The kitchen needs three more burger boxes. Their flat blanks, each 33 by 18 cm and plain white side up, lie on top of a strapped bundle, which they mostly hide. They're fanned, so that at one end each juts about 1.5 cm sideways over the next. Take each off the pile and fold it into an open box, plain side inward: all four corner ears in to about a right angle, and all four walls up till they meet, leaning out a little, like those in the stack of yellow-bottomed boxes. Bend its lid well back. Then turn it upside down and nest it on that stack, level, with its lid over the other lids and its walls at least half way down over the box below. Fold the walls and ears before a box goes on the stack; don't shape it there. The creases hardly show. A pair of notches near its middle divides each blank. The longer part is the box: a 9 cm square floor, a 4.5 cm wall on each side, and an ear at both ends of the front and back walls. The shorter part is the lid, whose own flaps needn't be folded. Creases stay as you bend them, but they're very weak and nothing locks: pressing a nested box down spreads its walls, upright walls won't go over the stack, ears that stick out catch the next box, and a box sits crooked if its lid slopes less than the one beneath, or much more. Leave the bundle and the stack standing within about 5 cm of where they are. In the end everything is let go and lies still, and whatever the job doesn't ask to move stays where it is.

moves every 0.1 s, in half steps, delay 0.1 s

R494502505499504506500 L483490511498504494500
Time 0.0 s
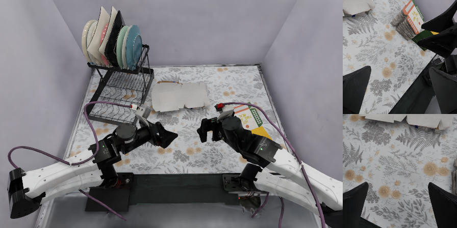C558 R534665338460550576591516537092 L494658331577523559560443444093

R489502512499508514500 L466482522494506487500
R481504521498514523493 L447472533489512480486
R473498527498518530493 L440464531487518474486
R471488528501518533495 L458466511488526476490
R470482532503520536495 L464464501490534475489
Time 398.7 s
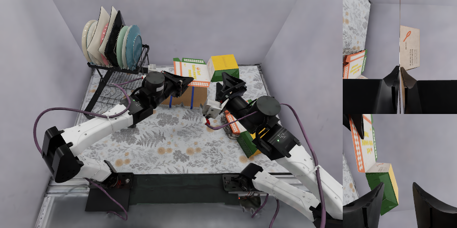C558 R537606354445497584520402509043 L516626372559518579514402512002

R563482514472530513500 L542520504504524502500
R579504524470534514500 L555520502505532503500
R577514525472530513500 L554510500506532501500
R584516530473532514500 L560504498507536499500
R581520530475528517500 L564490497512538496500
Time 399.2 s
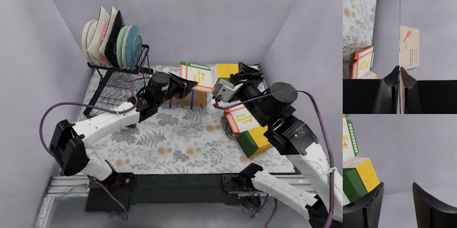C558 R548599357461502592530406515043 L521635373566523572520403513002

R581520530477526519500 L566476498515540493500
R579520531478524520495 L570476497515542493500
R575516529476522522495 L570478495513544494500
R568512527479520522500 L567478494515542493500
R571514527479520522500 L569482493513544494500
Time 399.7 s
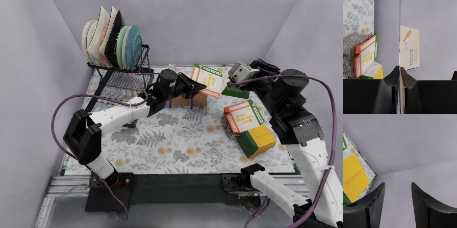C558 R566601365481510598542411517039 L532640373578524557524403507002

R571516527480520524500 L569488493515546496500
R567518526479520522500 L566486493515544496500
R562510522482518522500 L571494486515548496500
R558508520484516521500 L578502478513552497500
R540510511487510519500 L584508470513556497500
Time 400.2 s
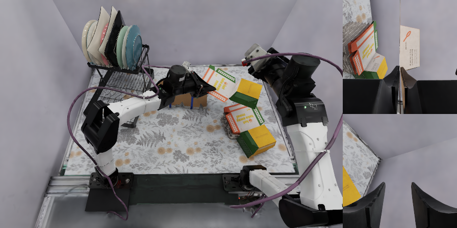C558 R581603372496520598553417519039 L544645374589524539526403499002

R518512503490506513500 L587518461512560498500
R498510494495500509500 L563512460510548500500
R492504491496498508500 L562518450508548501500
R498500491498498507500 L566520442507552502500
R498500491498498507500 L558510451506544501500
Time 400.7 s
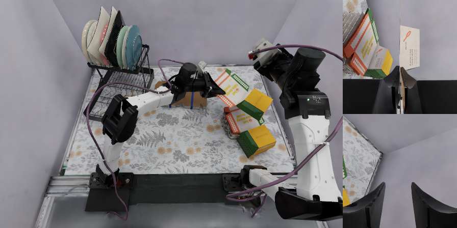C558 R585604374500524597558421519039 L556651372596522517525404488002

R497498493 L562524450505548503500
R498496494 L555534448502546506500
R501496494 L550524454504542505500
R502496496 L546526452502540506500
R502496496 L538524451501538507500
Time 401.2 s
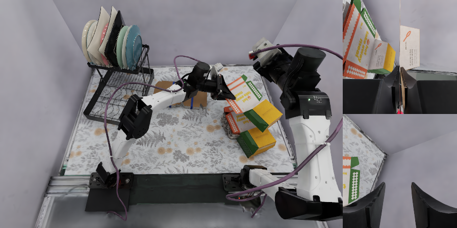C558 R584605373497525597560423522039 L568656367597523496522405479002

R503496497 L534516457501534504500
L526518459498530504500
L515516462497526505500
L512512464497522505500
L514508466498522504500
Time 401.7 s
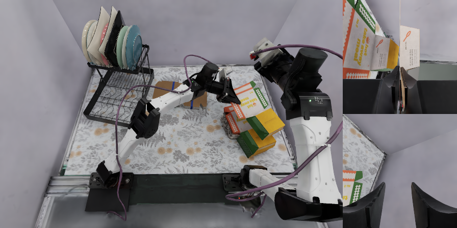C558 R584605373498524597560423521039 L573660364595525484521406474002

L514506466497520503500
L515508465497522503500
L512512464495522504500
L509510467495520504500
L502510468494516505500
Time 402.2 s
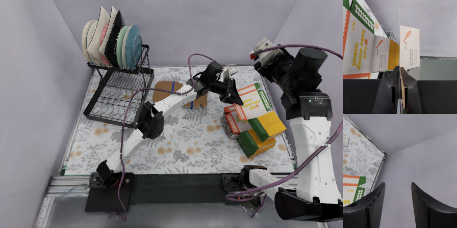C558 R584605373498524597560423521039 L577661363594525478518406471002

L496508467492514506500
L495502468494512505500
L497494471496512501500
L499494473497510500500
L500496474497510500500
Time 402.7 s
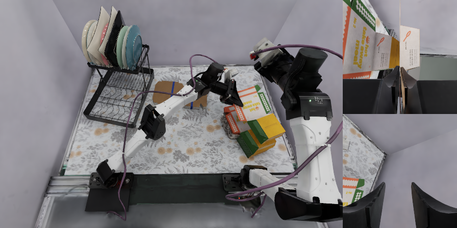C558 R584605373498524597560423521039 L577662362593527475520406472002

L499500483497506500500
L498502491
hold
L498484504
L499470506505498493500
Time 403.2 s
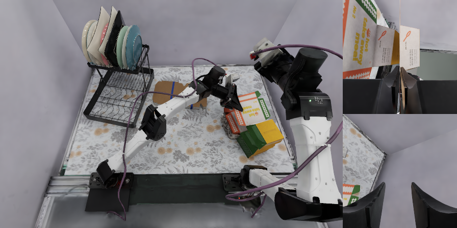C558 R584605373498524597560423521039 L577667358591529470522406475002

L499468506505498493500
L498470504505498493500
L498472501505500496500
L500476500
L501484502
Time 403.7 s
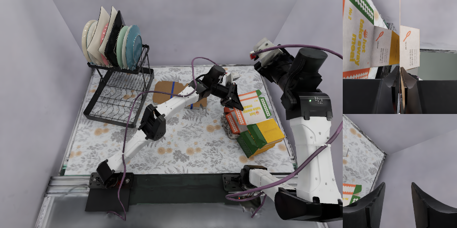C558 R584605373498524597560423521039 L577663358592527471519406472002

L501512502
L500552503492500512500
L501566502489500514500
L503556503492500512500
L501528502497500505500
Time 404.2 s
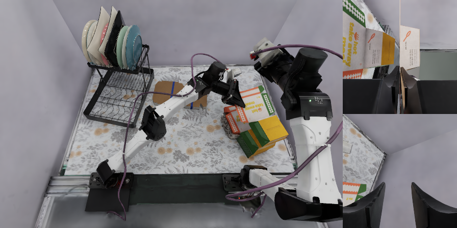C558 R584605373498524597560423521039 L577661358592526471518406472002

L500496500
L500474500505500493500
L501470502507500492500
L501476502505500493500
L501476502505500493500
